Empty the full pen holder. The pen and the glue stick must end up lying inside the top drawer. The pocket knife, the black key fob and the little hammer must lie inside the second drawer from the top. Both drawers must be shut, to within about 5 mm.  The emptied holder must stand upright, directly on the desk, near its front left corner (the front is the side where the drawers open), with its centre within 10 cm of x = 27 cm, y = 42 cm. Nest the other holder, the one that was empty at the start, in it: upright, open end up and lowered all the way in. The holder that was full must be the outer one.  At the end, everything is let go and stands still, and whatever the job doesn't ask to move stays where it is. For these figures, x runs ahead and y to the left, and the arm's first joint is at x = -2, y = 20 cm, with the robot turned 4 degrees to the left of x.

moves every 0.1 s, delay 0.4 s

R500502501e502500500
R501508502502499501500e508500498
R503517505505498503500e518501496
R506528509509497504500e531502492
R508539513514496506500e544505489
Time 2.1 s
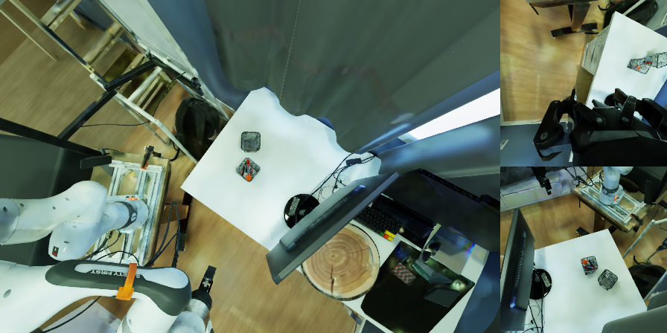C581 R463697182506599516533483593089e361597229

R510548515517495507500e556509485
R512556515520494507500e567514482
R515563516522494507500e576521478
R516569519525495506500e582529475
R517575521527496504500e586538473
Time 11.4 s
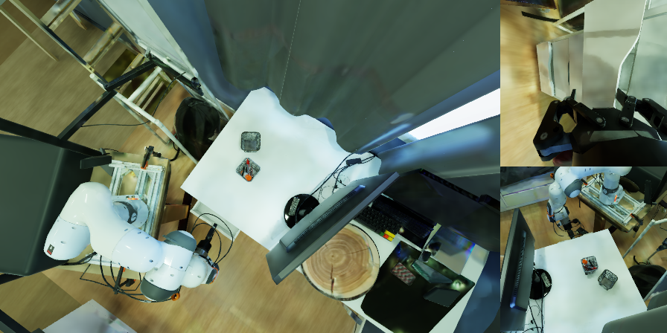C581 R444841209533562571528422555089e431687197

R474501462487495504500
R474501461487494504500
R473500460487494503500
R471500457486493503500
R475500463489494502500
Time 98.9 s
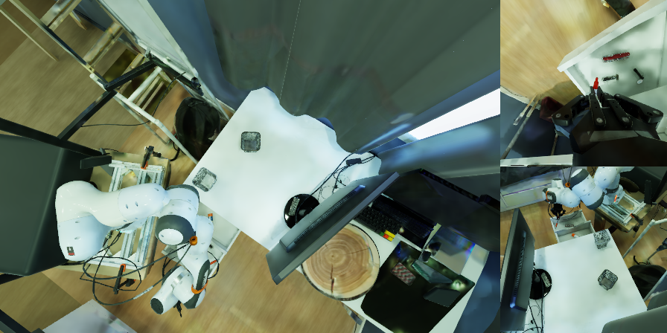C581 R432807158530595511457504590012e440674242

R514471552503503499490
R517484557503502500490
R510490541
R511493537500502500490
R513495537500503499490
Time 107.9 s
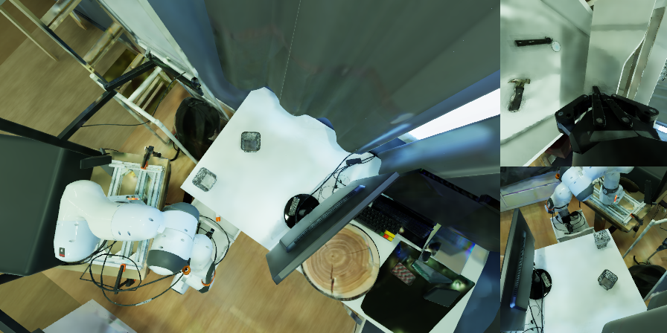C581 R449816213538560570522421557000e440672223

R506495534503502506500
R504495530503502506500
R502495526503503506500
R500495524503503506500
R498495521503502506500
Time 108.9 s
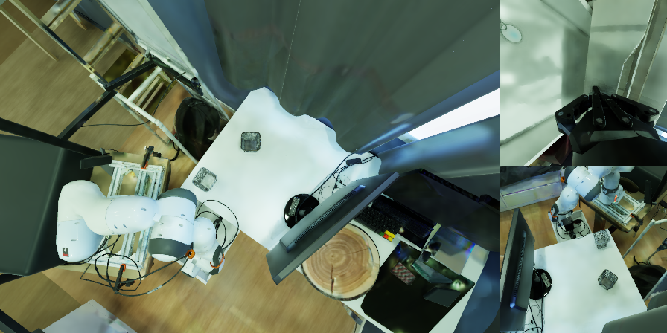C581 R459816228538561570522421557000e440668233

R497496521503501505500
R495496518503501505500
R494496516503501506500
R493497514503501506500
R492497514503501506500
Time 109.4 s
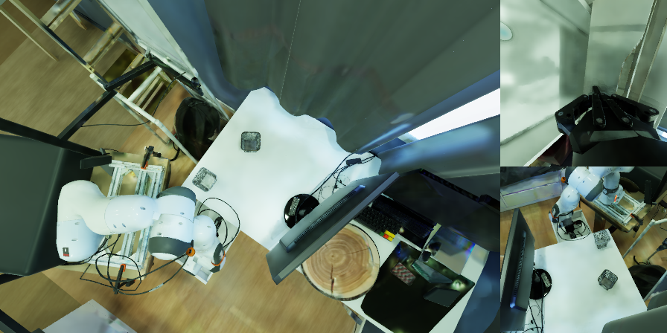C581 R461816230538560570523420556000e440667234

R492497514503501506500
R492497513503501505500
R493497511502500504500
R495498507
R498498504
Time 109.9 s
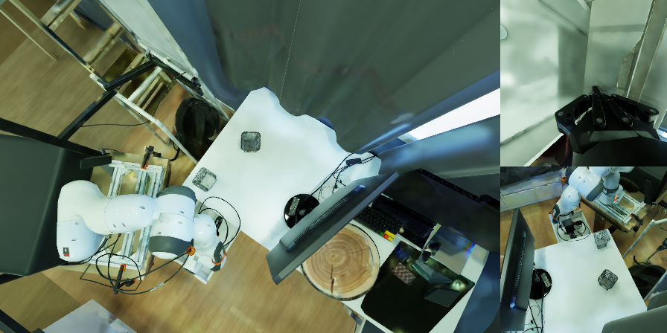C581 R461815232537560570524420555000e440667235

R500499503
R501499502
R501499502e500500495
R501499502
R501499502
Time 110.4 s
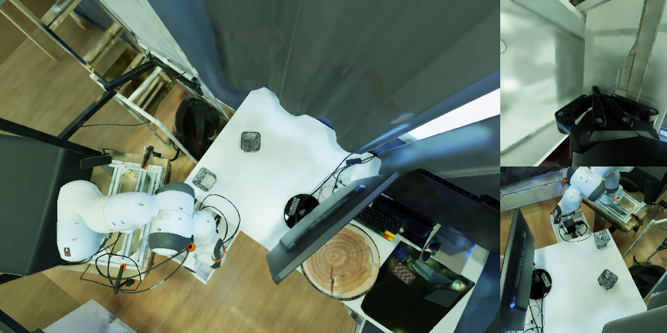C581 R459815234535561571528421554000e440666237

R501499502
R501499502
R501499502
R501499502
R501499502
R494498489
R487497475
R484497467
R481499455498501499500
R478501448496501500500
R475503446494500500500
R473504447494500501500
R471506446493499501500
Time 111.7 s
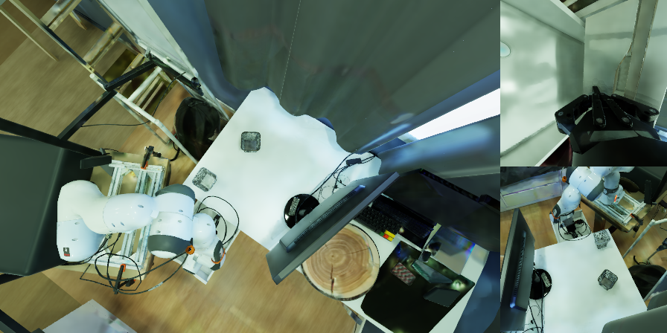C581 R457814232534560572528420553000e440665235

R470507445492499502500
R468508444491498503500
R468509443490498503500
R467509442489498503500
R467509441489498503500
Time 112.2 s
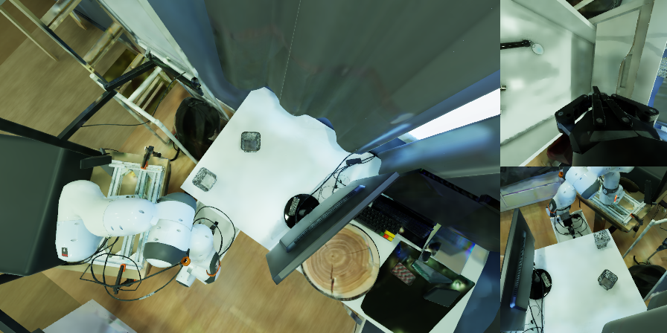C581 R451812217534564569530423557000e439665229

R466510441489498504500
R466510440488497504500
R466511439488497505500
R467511438487497505500
R468511437487497505500
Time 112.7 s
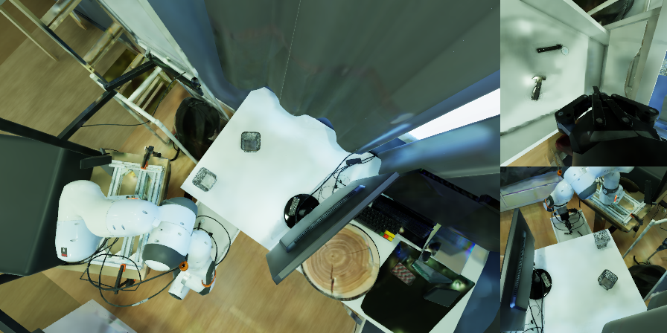C581 R443812202531571563532430564000e439667226

R469511437488496505500
R469512436488496505500
R468512435488496505500
R467512435488496505500
R467511436488496505500
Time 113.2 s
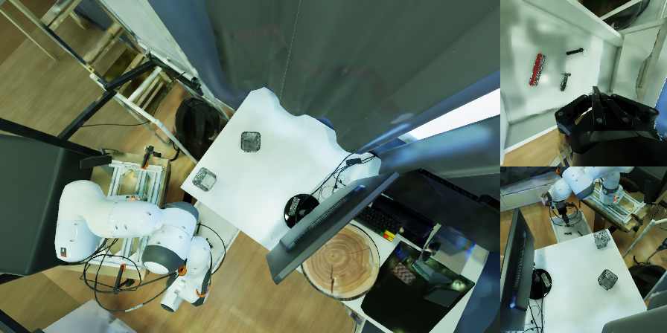C581 R434813187527579556535438571000e439669223

R467511436488496505500
R467510436488496505500
R467510436488496506500
R467509436488496506500
R467512436488495506500
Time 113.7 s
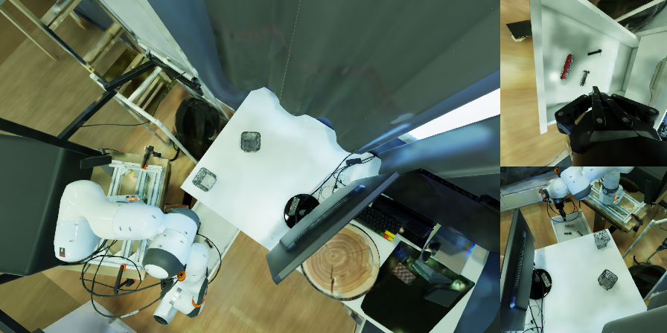C581 R425814169522586546537448577000e439673218

R467514436488495506500
R466516435488495506500e491522471
R471514447490495505500e492516473
R477526458492496504500
R482538467494496503500
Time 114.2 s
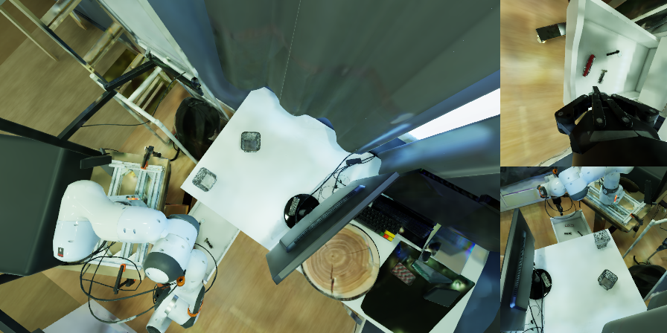C581 R416815153518591537538459583000e438677213

R485540473495496503500
R486548477496496503500e488530473
R488553479495497502500e485532471
R489546480496498501500
R493535486496498501500
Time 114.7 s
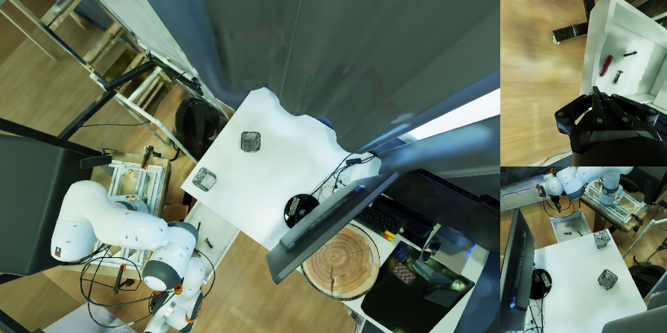C581 R411821143514594532538465585000e435681206

R496526491496498501500
R500518498496498501500e496502493
R504513503496498501500e499496496
R510509513499499500500
R516505522502500498500
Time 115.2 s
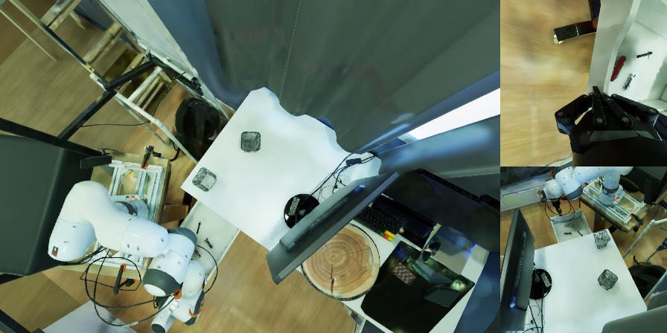C581 R412834144513594532537465586000e433687201

R519502528504501497500
R520500532504501498500
R519498533505501498500
R519497534505501498500e502484503
R519497535506502498500e502485502
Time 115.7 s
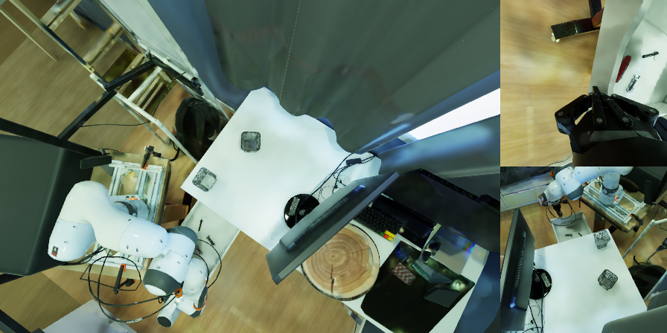C581 R416837149513594532536465587000e433687202

R519497534506502498500
R518497533506502498500
R518496532505502498500
R518496532506502498500
R518496533506502498500
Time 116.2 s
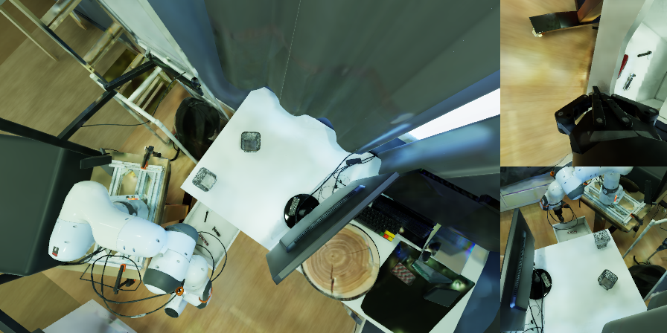C581 R427838164518590540535456583000e435683205

R519496533506503498500
R519496534507503498500
R519496534507503497500
R519496534507503497500
R519497534507503497500
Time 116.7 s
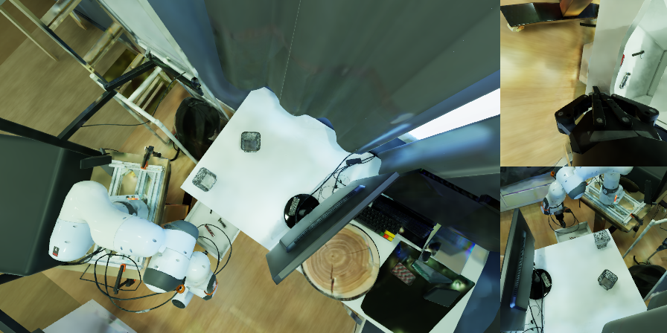C581 R436838177520586546534449579000e436680207

R520497534507504497500
R520498534507504497500
R520498534507504497500
R520498533507504497500
R520499533507504497500
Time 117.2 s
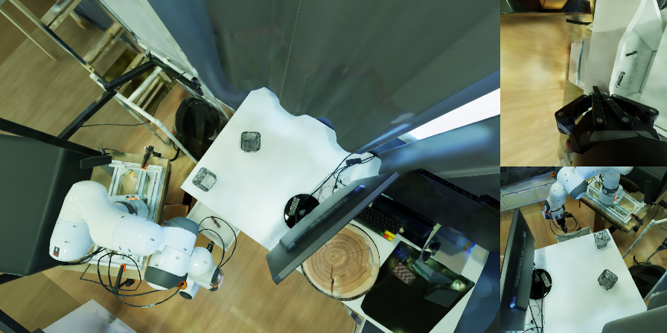C581 R445837191523581553532442574000e437678210

R521500532507504497500
R521501532507503497500
R522502532507503497500
R522503531507503497500
R522503530507504497500
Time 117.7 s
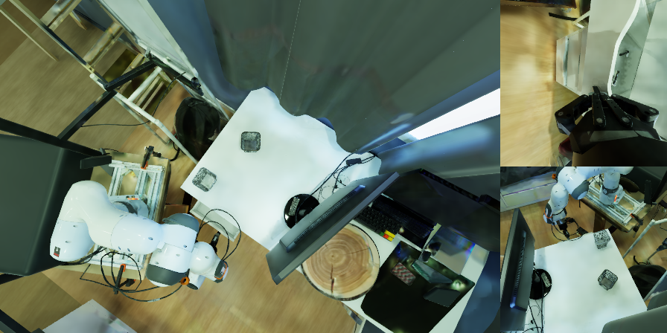C581 R453836204527576559531435569000e438678213

R520504526506504498500
R516505520505503498500
R512506514503503499500
R509507510502503499500
R507507506501503500500
